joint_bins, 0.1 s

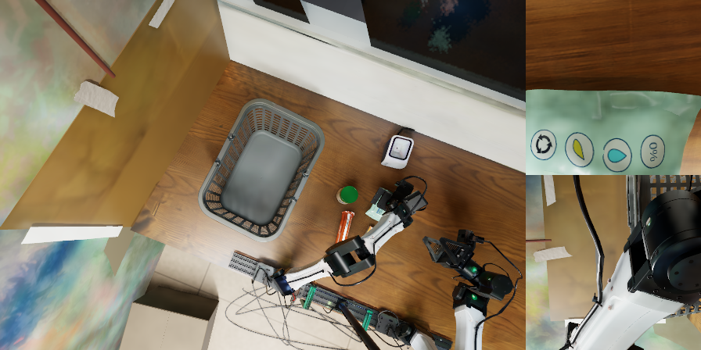R joints -8 76 45 32 -78 93, 324 -119 327, 33 94 -1, -2 0 -100, 96. L joints -36 135 107 -42 -8 -27, 446 -39 46, 36 -8 -93, -14 -99 3, 94. Camera 180 396 1390, 13 5 -99, 37 -93 0

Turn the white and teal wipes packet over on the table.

128 128 128 128 128 128 255 128 128 128 128 128 128 226
